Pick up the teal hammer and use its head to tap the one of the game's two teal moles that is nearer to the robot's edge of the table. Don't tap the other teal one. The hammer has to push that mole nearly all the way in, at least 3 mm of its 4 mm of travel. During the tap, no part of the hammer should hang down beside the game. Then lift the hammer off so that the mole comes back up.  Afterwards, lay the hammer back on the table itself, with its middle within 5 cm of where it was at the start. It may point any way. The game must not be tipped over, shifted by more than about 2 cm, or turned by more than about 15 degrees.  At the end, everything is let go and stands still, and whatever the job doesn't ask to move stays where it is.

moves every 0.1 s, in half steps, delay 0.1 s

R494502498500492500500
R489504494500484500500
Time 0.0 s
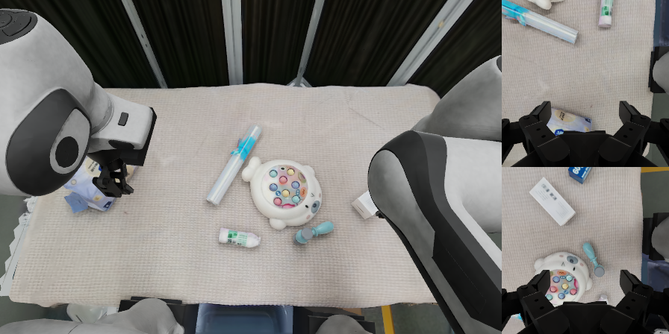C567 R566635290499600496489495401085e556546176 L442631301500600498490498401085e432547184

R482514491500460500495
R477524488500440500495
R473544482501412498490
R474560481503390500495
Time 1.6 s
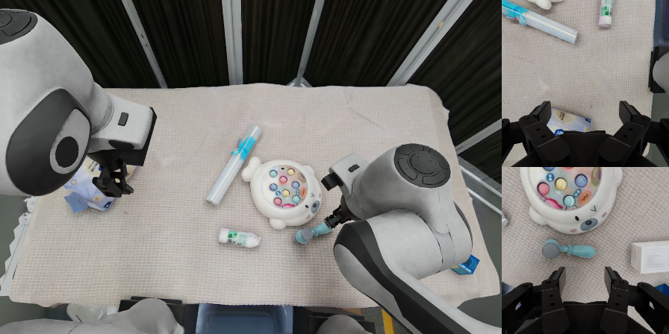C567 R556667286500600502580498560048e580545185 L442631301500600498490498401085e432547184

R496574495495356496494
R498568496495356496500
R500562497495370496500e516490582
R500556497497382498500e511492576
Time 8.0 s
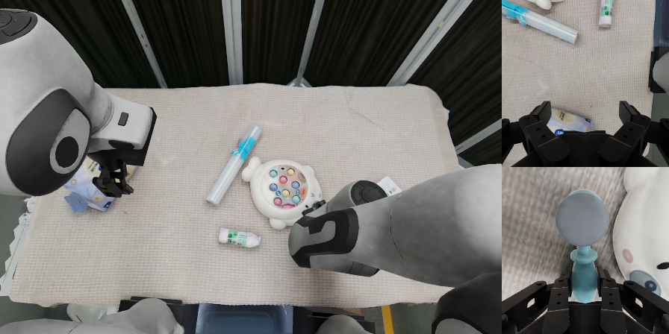C567 R555706285500600500465500594027e554544240 L442631301500600498490498401085e432547184

R502496497500496500473
R501496496500496500473
R501496496
R501496496
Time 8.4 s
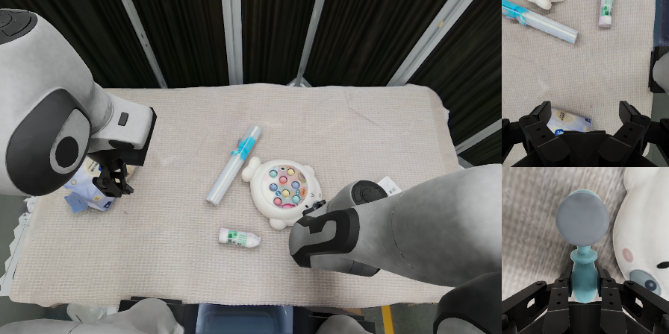C567 R555706285500600500465500594027e554544239 L442631301500600498490498401085e432547184

R501496496
R500496497
R501478498
R498460499
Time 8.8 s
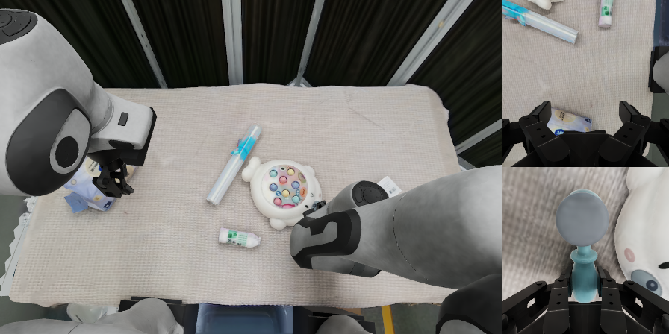C567 R556705284500600500462500593027e555544238 L442631301500600498490498401085e432547184

R496420502501508496490
R489384504503520492490
R488356523509524484490e572472291
R493336542516526479490
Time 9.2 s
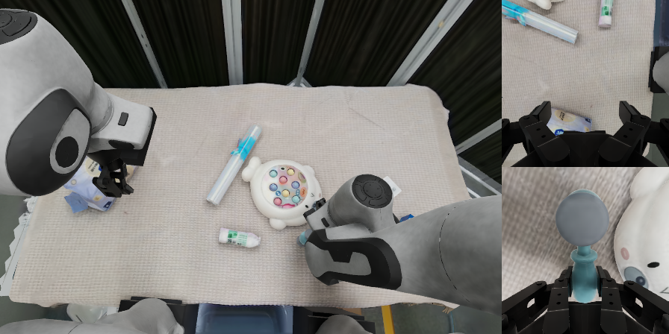C567 R555697285503600499453503588027e561541227 L442631301500600498490498401085e432547184

R498364569517526478490
R499402587517526478490
R502444594514526478490
R503486590508528479490
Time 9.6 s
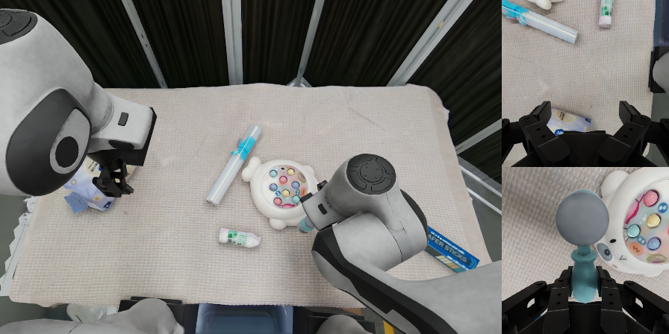C567 R553677293512599508453499588027e567539204 L442631301500600498490498401085e432547184

R503512582504528481490
R502530574502526484490
R501538568501526486490
R499538562500526487490
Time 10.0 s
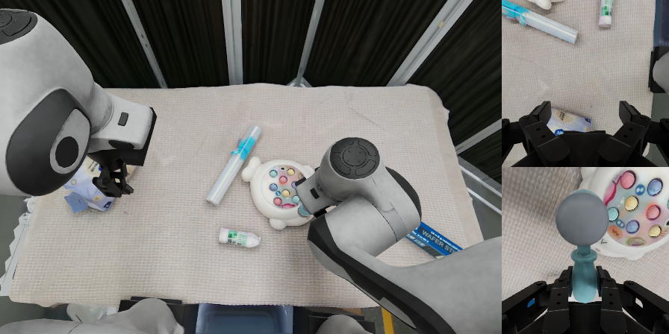C567 R554674301519597512454499589027e564539207 L442631301500600498490498401085e432547184

R497534553502524491490
R497532548503524492490
R496530542504524495490
R495530539504524495490
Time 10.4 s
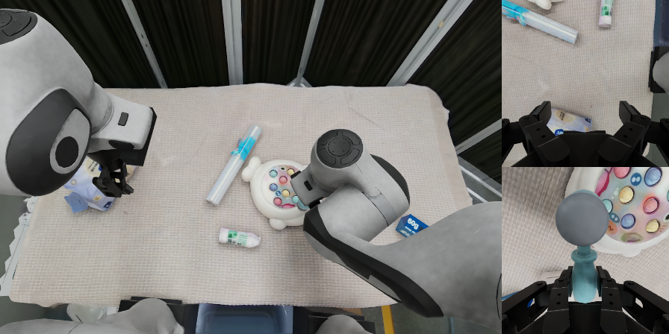C567 R554676306524597511454501589027e562539215 L442631301500600498490498401085e432547184

R495532539505524496490
R494532541505524496490
R494532535504524498490
R493530532504524498490
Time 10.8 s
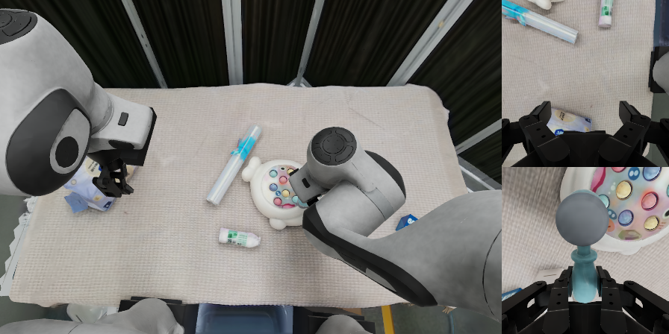C567 R554677308526596512454502589027e561539218 L442631301500600498490498401085e432547184

R494526528504524501490
R494524525504524501490
R494522525504524501490
R492522524504524501490
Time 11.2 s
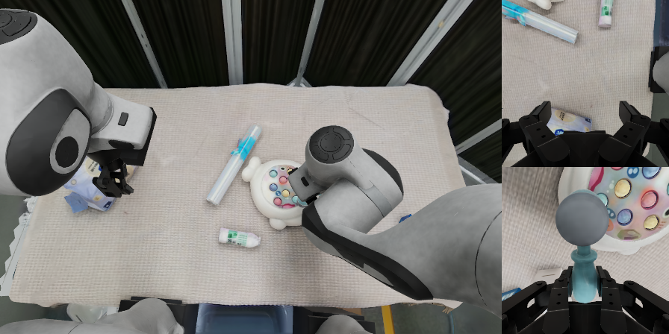C567 R554677309526596511455502589027e560539220 L442631301500600498490498401085e432547184

R493524520504522501490
R496526512502520501490
R500524503500518500490
R502518497500514500490
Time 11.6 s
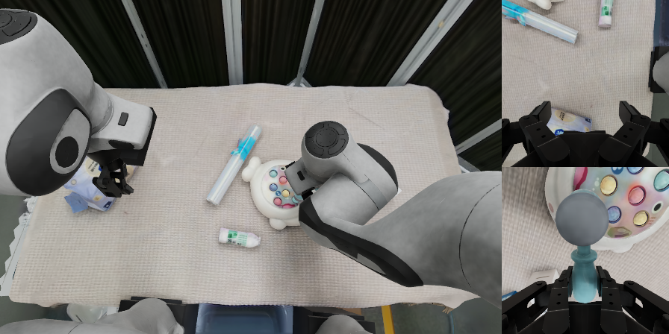C567 R553679312527596512459500591027e559540223 L442631301500600498490498401085e432547184

R504508495500510500490
R501498496
R501492496
R501490496
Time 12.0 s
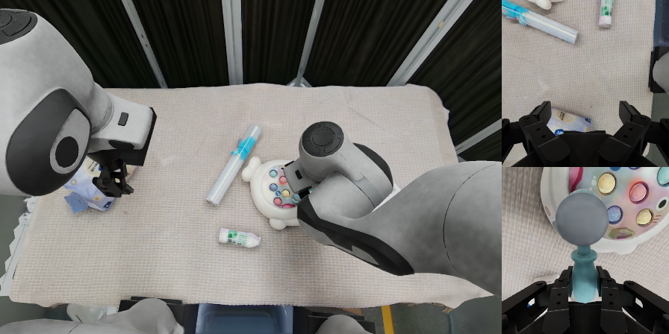C567 R553682312527596510464501593027e558540227 L442631301500600498490498401085e432547184

R501490496
R501490496
R501490496
R501490496
R501492496
R502492494
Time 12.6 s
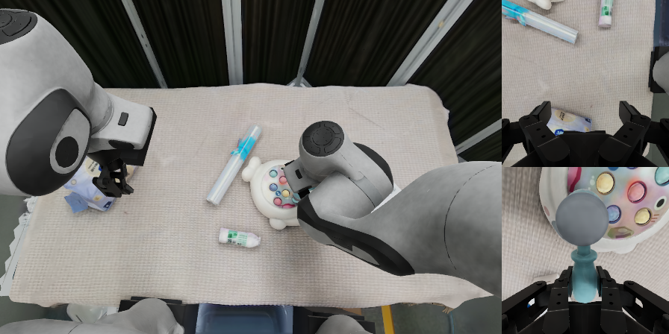C567 R553681312527596510464500593027e558540227 L442631301500600498490498401085e432547184

R500496493
R502498491
R502502491
R502502491
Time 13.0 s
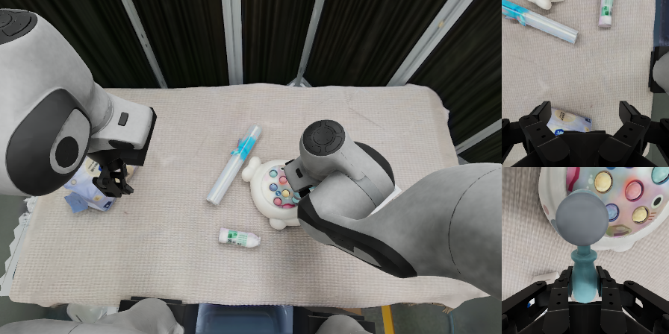C567 R553680313527596511465500593027e558540226 L442631301500600498490498401085e432547184

R500502493
hold
hold
hold
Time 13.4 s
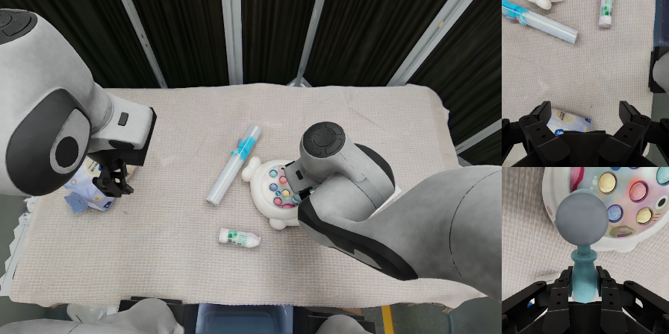C567 R553681312527596510465500594027e558540225 L442631301500600498490498401085e432547184

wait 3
R498510503
R496522505
R496530505
R496536505
R496542509
R494546511
